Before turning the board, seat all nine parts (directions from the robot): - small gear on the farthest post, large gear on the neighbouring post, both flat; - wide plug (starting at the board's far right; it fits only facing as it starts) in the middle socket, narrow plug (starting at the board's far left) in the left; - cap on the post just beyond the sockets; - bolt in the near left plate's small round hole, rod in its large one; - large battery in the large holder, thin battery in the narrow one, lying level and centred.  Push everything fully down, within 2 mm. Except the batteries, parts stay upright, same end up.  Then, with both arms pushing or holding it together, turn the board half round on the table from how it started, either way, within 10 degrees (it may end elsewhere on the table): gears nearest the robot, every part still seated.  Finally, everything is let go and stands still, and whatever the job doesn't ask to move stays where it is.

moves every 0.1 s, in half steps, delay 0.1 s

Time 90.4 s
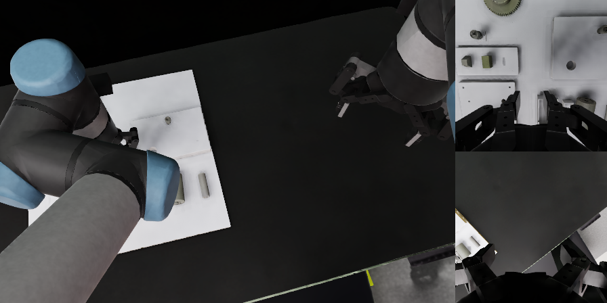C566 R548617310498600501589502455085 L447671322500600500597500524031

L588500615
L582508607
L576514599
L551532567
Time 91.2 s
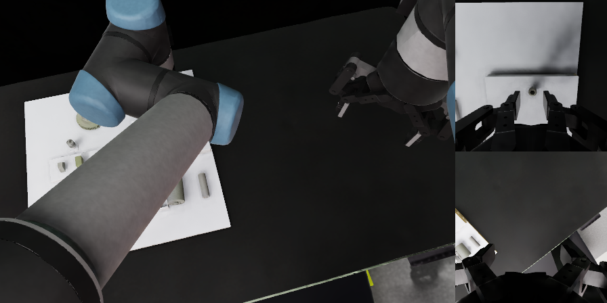C566 R548617310498600501589502455085 L467677349500600500597500524031

hold
L502518501
L502534501
L502538501
L501530498
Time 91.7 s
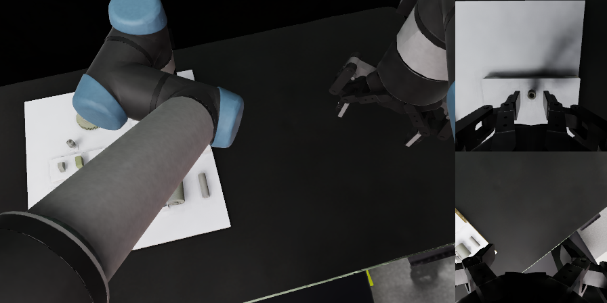C566 R548617310498600501589502455085 L468680349500600500597500523031

L501516498
L501510498
L501504498
hold
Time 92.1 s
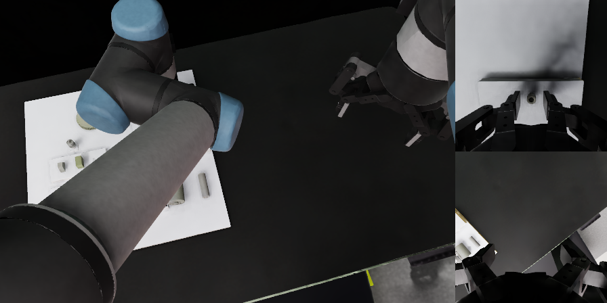C566 R548617310498600501589502455085 L468683349500600500597500523031

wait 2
L501502498500502500469
L501500498500502500469
L501500498500500500470
L500500500500500500486
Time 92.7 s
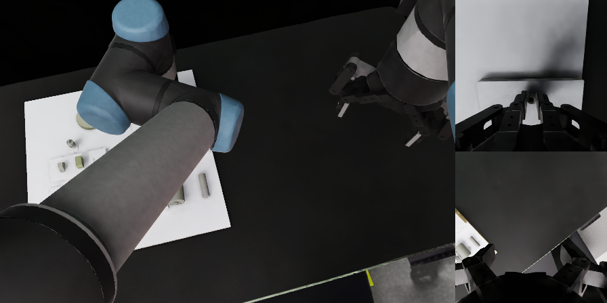C566 R548617310498600501589502455085 L468683349500600500597500523013

L500500500500500500489
L500500500500500500489
L500500500500500500489
hold
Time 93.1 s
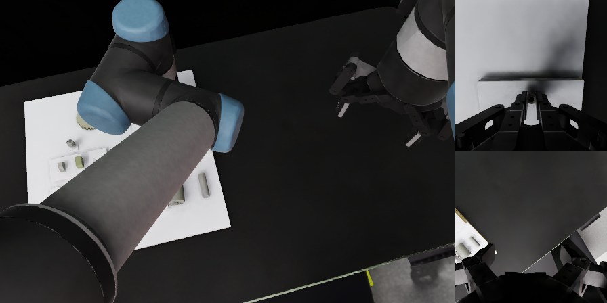C566 R548617310498600501589502455085 L468683349500600500597500523012

hold
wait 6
L500494500
L498488499
L500482500
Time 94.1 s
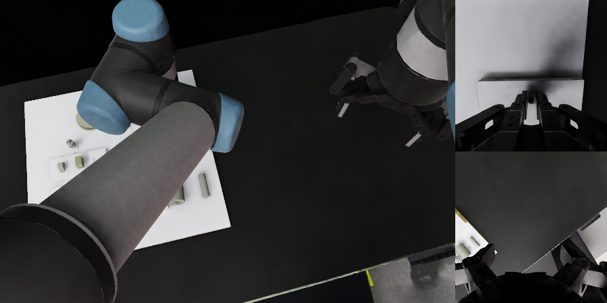C566 R548617310498600501589502455085 L468683349500600500597500523012

L500478500
L499472502
L499468502
L489468488498500499490
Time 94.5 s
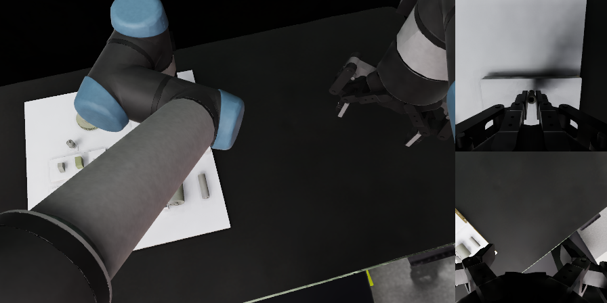C566 R548617310498600501589502455085 L468680349500600500597500523011

L478468475496500499490
L453478447490500497490
L436486425487498496490
L418494403483498495490
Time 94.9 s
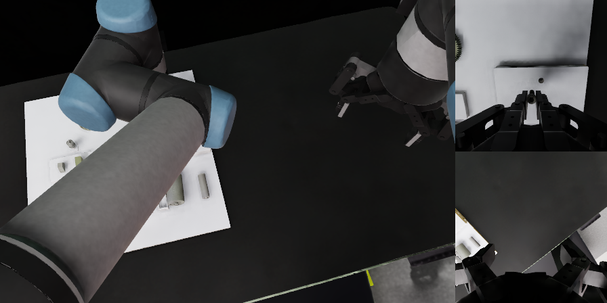C566 R548617310498600501589502455085 L463676343501600496597500523011

L413494398483500495490
L408496394483500495490
L408496394483500495490
L414498400485498496490
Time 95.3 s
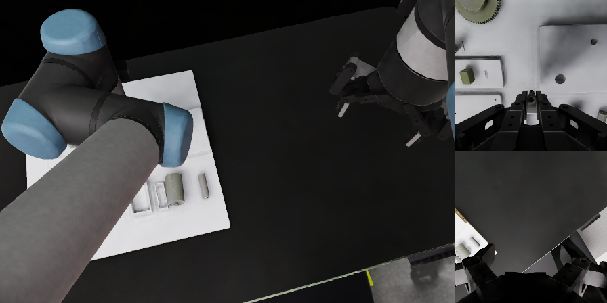C566 R548617310498600501589502455085 L448676324503599484597500523011

L423500407487500496490
L444510434490500497490
L461520455492500498490
L482520482
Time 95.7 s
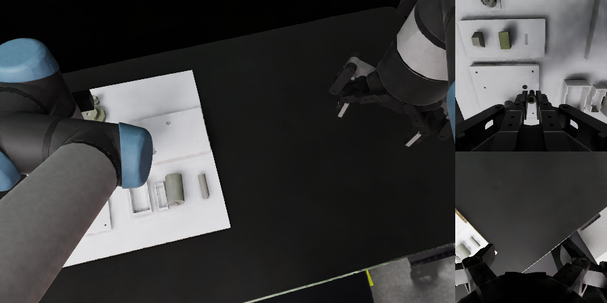C566 R548617310498600501589502455085 L435678309505597476597500523011

L492516491
L498506499
L499504498
hold
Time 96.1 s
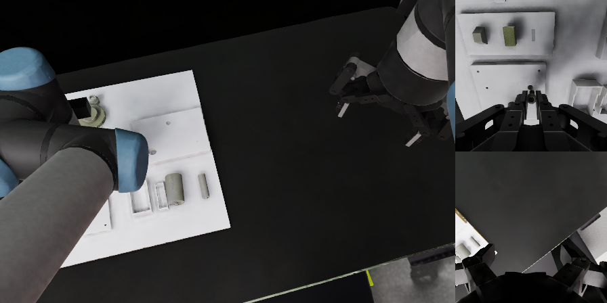C566 R548617310498600501589502455085 L434680308506597475597500523011

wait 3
L498500501
L495500503
L494500505
L496500505
L498500508
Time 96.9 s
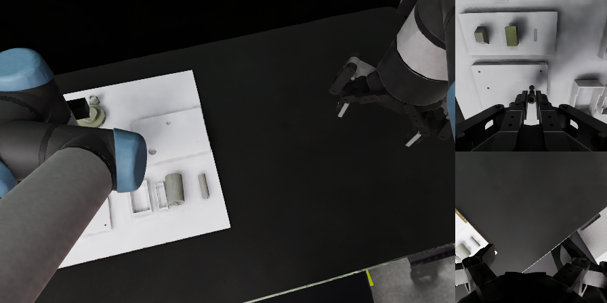C566 R548617310498600501589502455085 L433680308506597475597500523011

L498500508
L498502508
L498502506
L499504504
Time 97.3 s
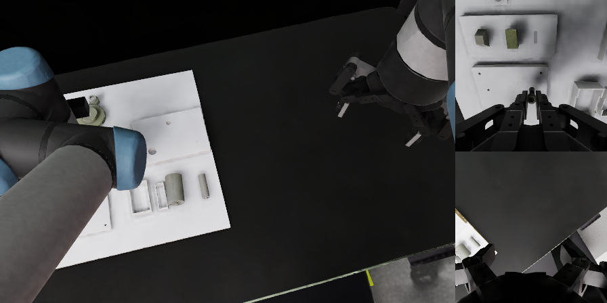C566 R548617310498600501589502455085 L433681308506597475597500523011

L498502506
L498502506
L498502506
L498502506
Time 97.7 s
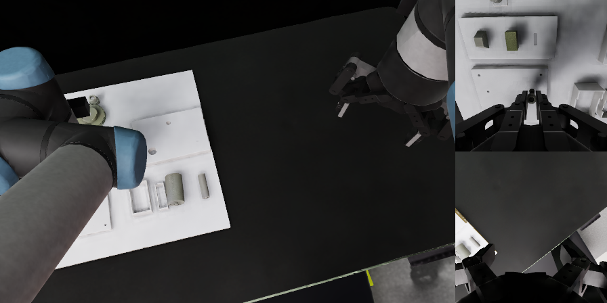C566 R548617310498600501589502455085 L433681309506597475597500523011

L498500506
L498500506
L499498504
L499498504
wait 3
L500502500504500499490
L500502500510500501490
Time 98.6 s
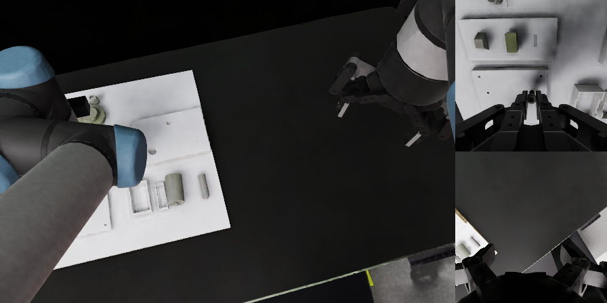C566 R548617310498600501589502455085 L433681309506597475597500523011

L501504498514500502490
L501502498515500504490
L501502496515500504490
L501500498512500503490
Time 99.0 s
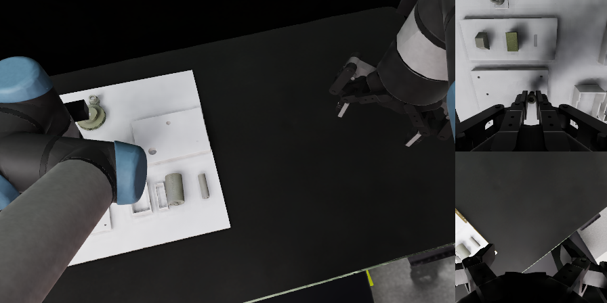C566 R548617310498600501589502455085 L433682309505598482597499523011

L501500498512500503490
L501500496512500503490
L502500494513500504490
L502500494513500504490
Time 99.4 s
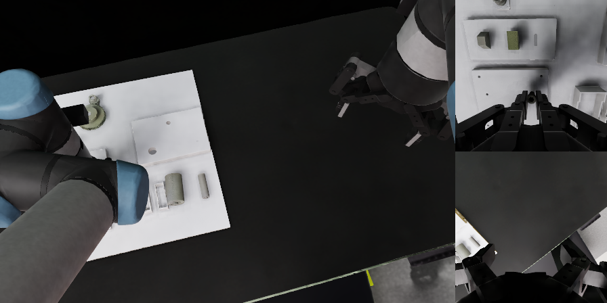C566 R548617310498600501589502455085 L433682308503599489597500523011

L502500494510500503490
L502500494512500503490
L504500495512500503490
L502502494512500503490
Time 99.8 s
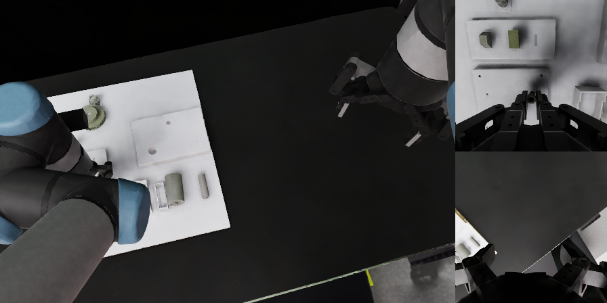C566 R548617310498600501589502455085 L433682308501600496597500523011

L502502494
L502502494
L501502496
L501502496
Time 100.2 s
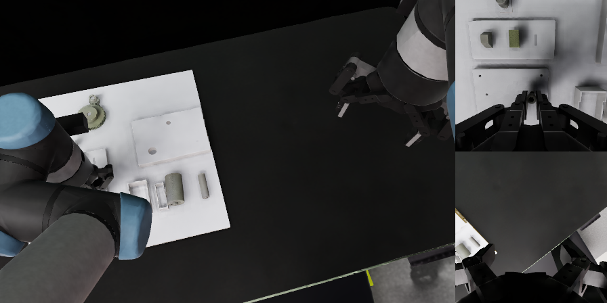C566 R548617310498600501589502455085 L433683308500600500597500523011

L501502496
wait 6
L501500498498502499514
L501500498498502499510
L501500498500500500510
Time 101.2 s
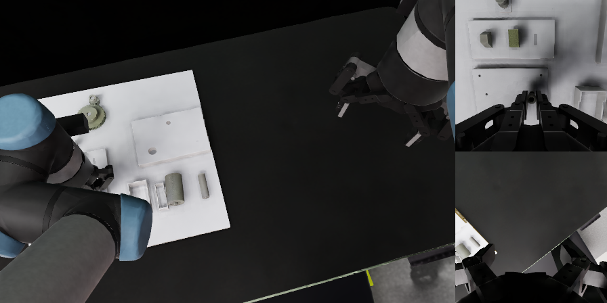C566 R548617310498600501589502455085 L433683307500600500597500523016

hold
hold
hold
hold
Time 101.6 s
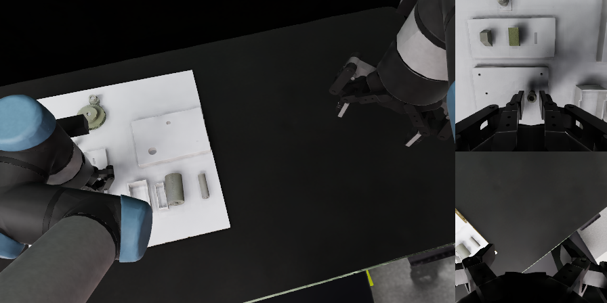C566 R548617310498600501589502455085 L433683307500600500597500523021

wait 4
L502490501
L502480501
L502458501
L499442502
L514442502500518500540
L528452504500534500540
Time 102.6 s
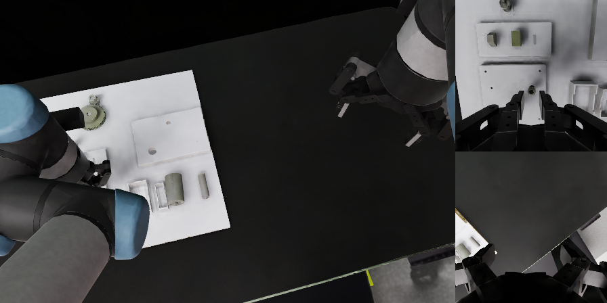C566 R548617310498600501589502455085 L434675307500600500597500522022

L548476506500560500540
L560488507500572500540
L569500507500582500527
L569500507500582500514
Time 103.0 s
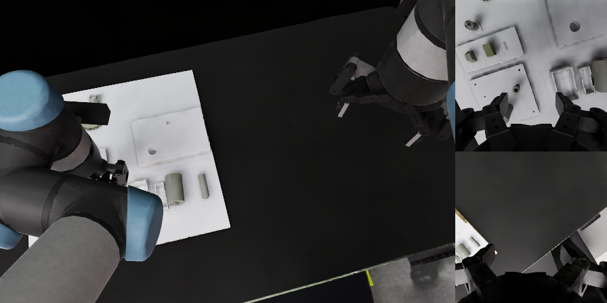C566 R548617310498600501589502455085 L442671308500600500599500487069

L569500507500582500500
L569500507500582500500
L571502506500580500500
L569502505500580500500
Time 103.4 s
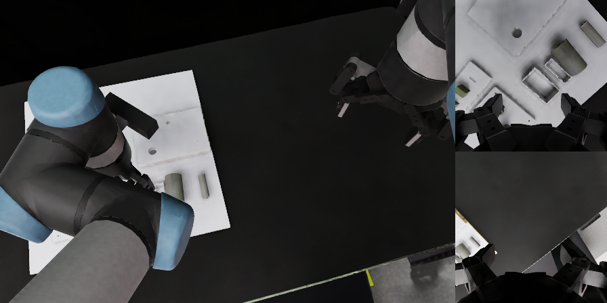C566 R548617310498600501589502455085 L454671309500600500580500440076

L571504506500582500500
L569504507499582502500
L560514507499580502500
L553522505499576502500
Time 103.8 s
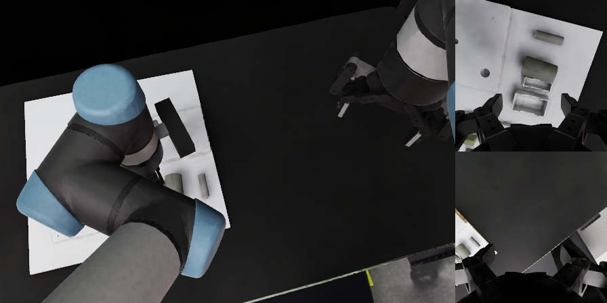C566 R548617310498600501589502455085 L466671310500600501541500409076

L537538502498548499500
L527548501498522499500
L510538501
L505520497
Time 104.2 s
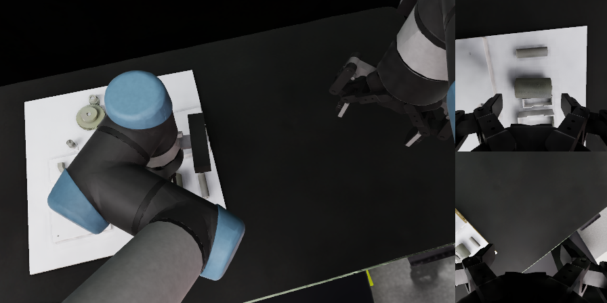C566 R548617310498600501589502455085 L473677311501600500514500401076

L501504496
L501504496
L499504498
L499504498
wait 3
L501514498
L501526498
L501530498
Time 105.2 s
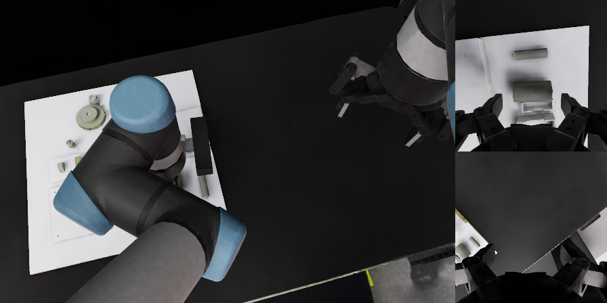C566 R548617310498600501589502455085 L473679311500600500514500401076

L501522498
L501514498
L500510500
L500506500
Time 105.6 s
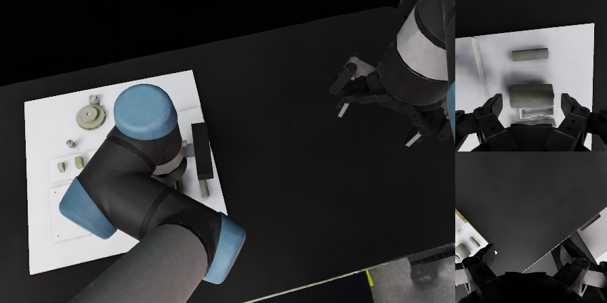C566 R548617310498600501589502455085 L473683311500600500514500401076

L500502500
L500500500500500500460
L500500500500500500460
L500500500500500500460
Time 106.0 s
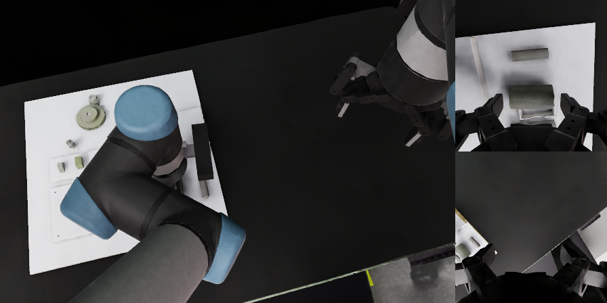C566 R548617310498600501589502455085 L473683311500600500514500401067

L500498500500500500460
L498494499500500500460
L500498500500500500460
L500496500500500500460
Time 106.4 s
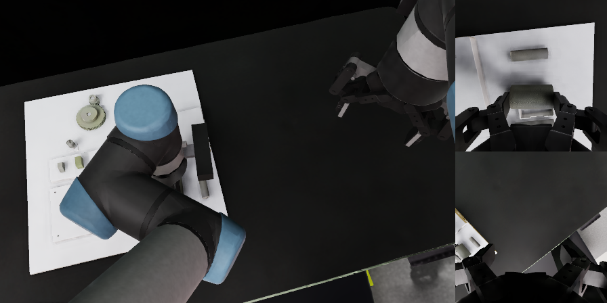C566 R548617310498600501589502455085 L473683310500600500514499401055

hold
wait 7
L499490502
L499482502
L496460501
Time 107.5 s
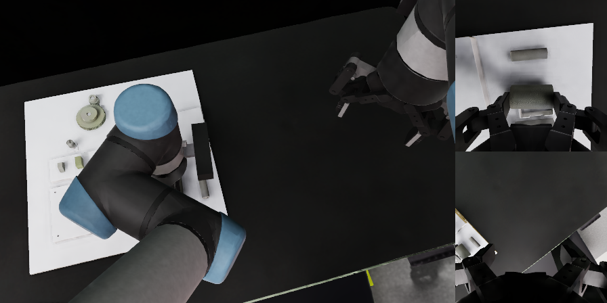C566 R548617310498600501589502455085 L473682311500600499514499401055

L490446497
L451452490502492501490
L412472481502486501490
L404498480500484500490
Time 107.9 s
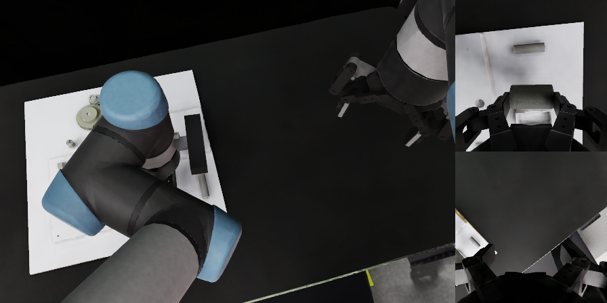C566 R548617310498600501589502455085 L468674309500600500516500401055

L424512482500488500490
L461520491500494500490
L481518493
L497510497
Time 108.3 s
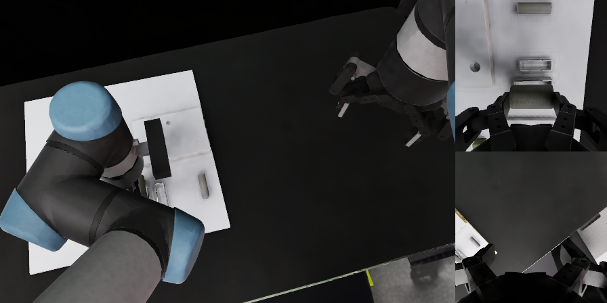C566 R548617310498600501589502455085 L456676307500600500523500403055

L497506495
L499504498
L499504498
L499504498
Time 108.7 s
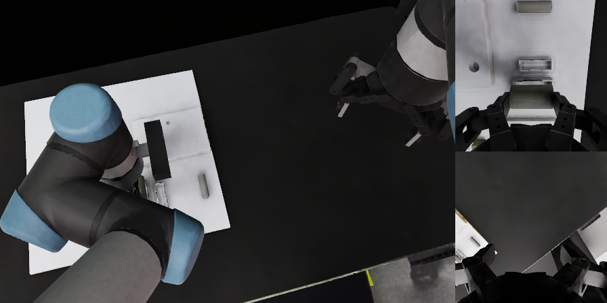C566 R548617310498600501589502455085 L456676307500600500523500403055

hold
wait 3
L500504500
L500506500501498498490
L500508500
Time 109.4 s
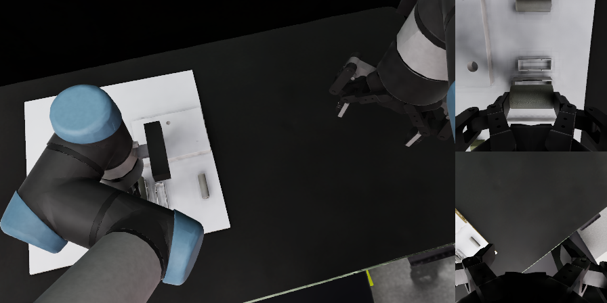C566 R548617310498600501589502455085 L456677307500600500523500403055

L500506500
L500506500
L500506500
L500508500
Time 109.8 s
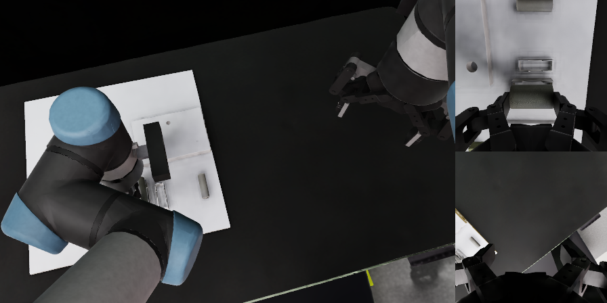C566 R548617310498600501589502455085 L456678307501600500524500403055

L499508502
L499506502
L499506502
L499506502
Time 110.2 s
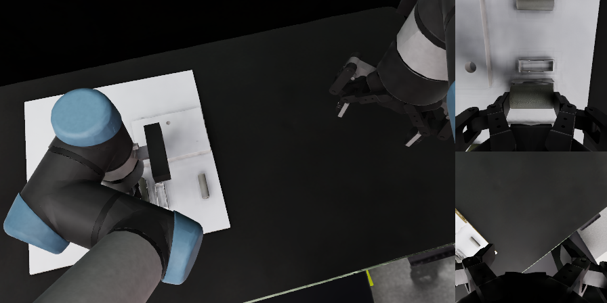C566 R548617310498600501589502455085 L456679307501600500524500403055

L499506502
L499506502
L499506502
L499506502
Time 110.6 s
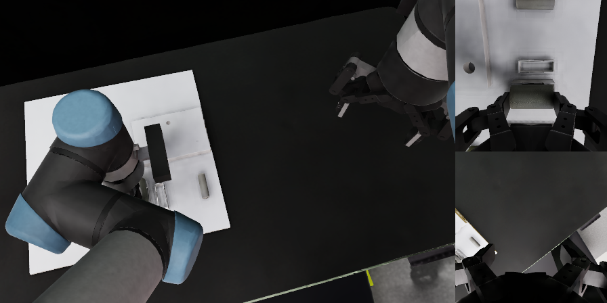C566 R548617310498600501589502455085 L456680307501600500524500403055

L499504502
L499504502
L499504502
L500506500
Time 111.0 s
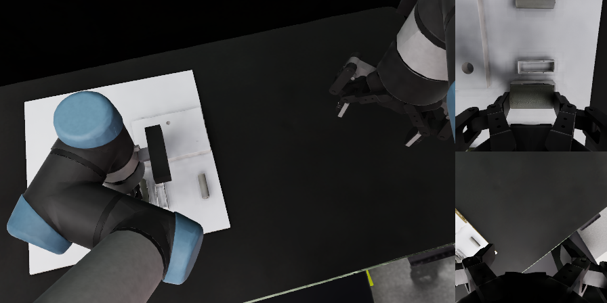C566 R548617310498600501589502455085 L456681307501600500524500403055

L500506500
L500504500
L499504502
L500504500
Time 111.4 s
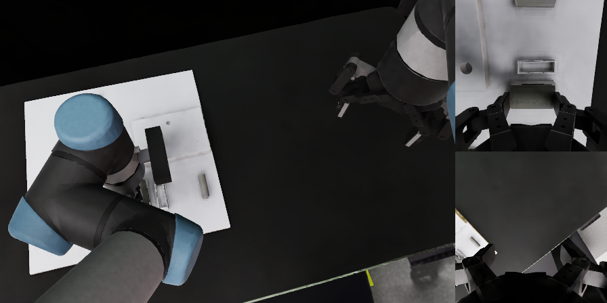C566 R548617310498600501589502455085 L456682307501600500524500403055

L500506500
hold
hold
hold
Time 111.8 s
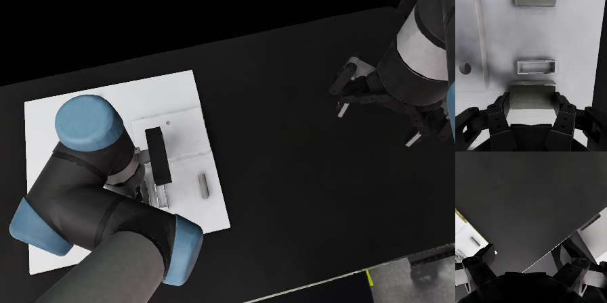C566 R548617310498600501589502455085 L456683307501600500524500403055

hold
L500500500500500500514
L502500501500500500510
L502500501500500500510
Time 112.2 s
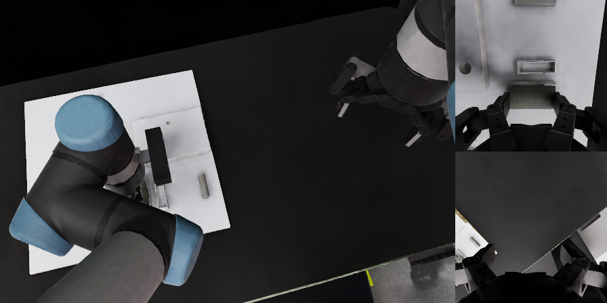C566 R548617310498600501589502455085 L456683307501600500524500403057

L500500500500500500505
hold
hold
hold
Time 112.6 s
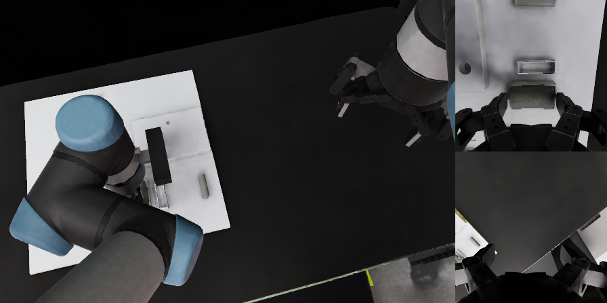C566 R548617310498600501589502455085 L456683307501600500524500403064

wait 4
L500490500
L500480500
L506464502
L511454505
L547460511
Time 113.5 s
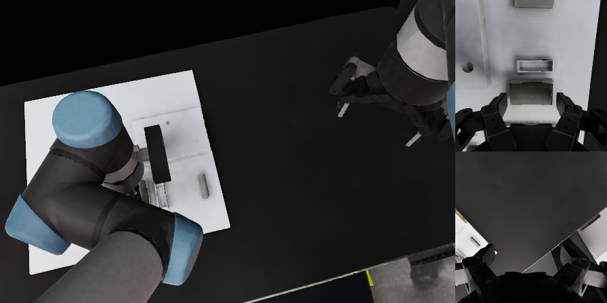C566 R548617310498600501589502455085 L456679307501600500524500403064

L578474518
L614488524500502500500
L621494527
L618508526500504500500
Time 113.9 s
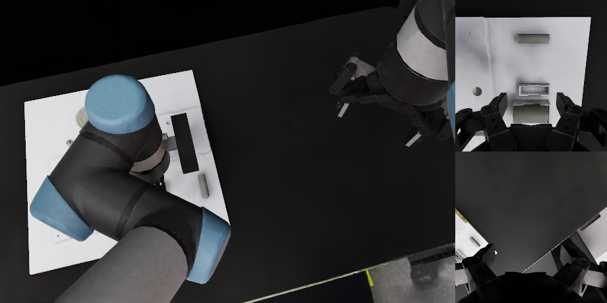C566 R548617310498600501589502455085 L470675310501600500523500403064

L604522522
L566536515
L537540509
L512528503
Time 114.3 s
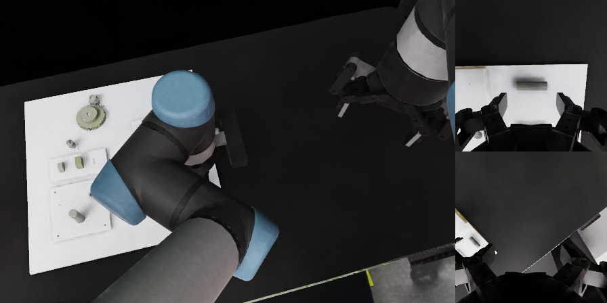C566 R548617310498600501589502455085 L486679313501600500522500402064

L506512500
hold
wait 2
L502514499
L504526499499502502500
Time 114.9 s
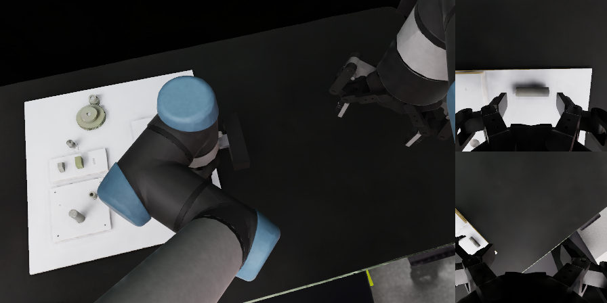C566 R548617310498600501589502455085 L487682313501600500522500402064

L502528499
L502518499
L501508498
L500502500
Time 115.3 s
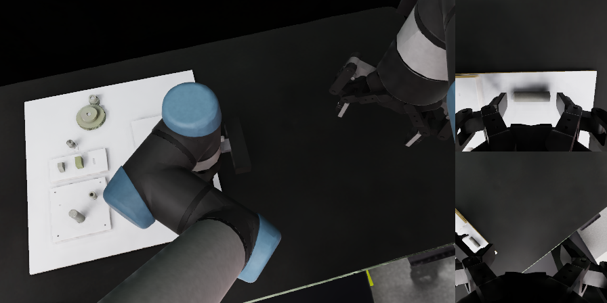C566 R548617310498600501589502455085 L487686313500600500521500402064

L498500499500500500460
L500500500500500500460
L500500500500500500460
L500500500500500500460
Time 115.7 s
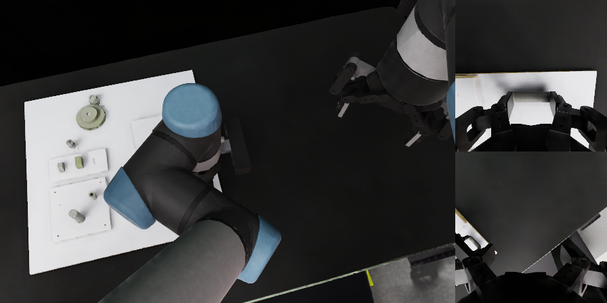C566 R548617310498600501589502455085 L487686313500600500521500402047

L500500500500500500460
L500500500500500500460
L500500500500500500460
hold
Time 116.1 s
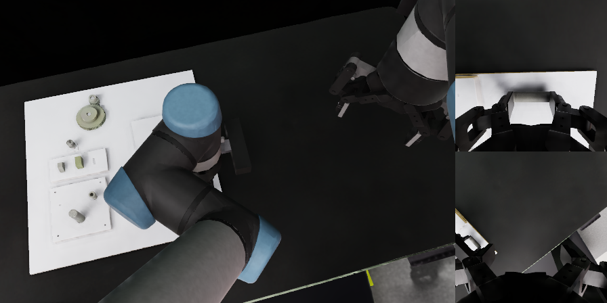C566 R548617310498600501589502455085 L487686313500600500521500402046

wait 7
L500492500
L500484500
L500462500
L501444502
L468436495
L437440486
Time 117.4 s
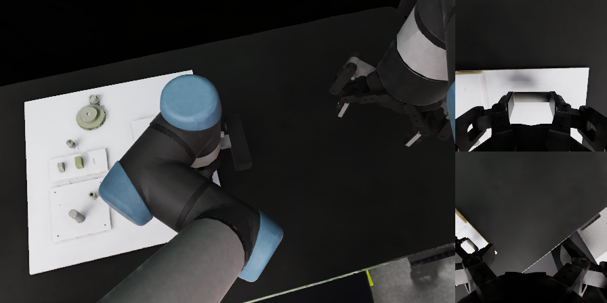C566 R548617310498600501589502455085 L487680313500600499521499402046

L400470477501496498490
L389498472501494498490
L414532479
L449544487
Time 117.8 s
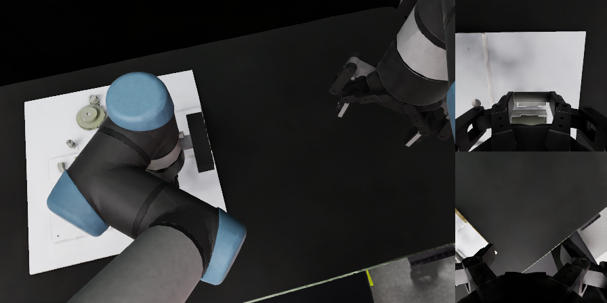C566 R548617310498600501589502455085 L471676309500600499523499403046

L486538498
L492524498
L498508499
L499506498
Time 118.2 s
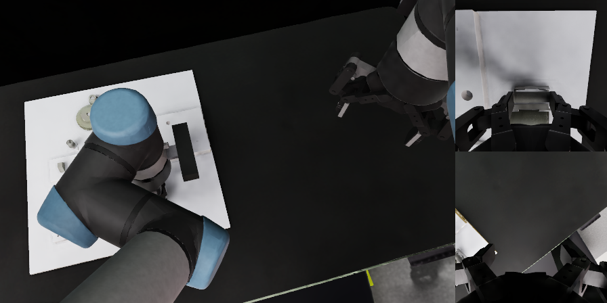C566 R548617310498600501589502455085 L467681308501600500524500403046

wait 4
L498502499
L498504499
L498504499
L498504499
L498504499
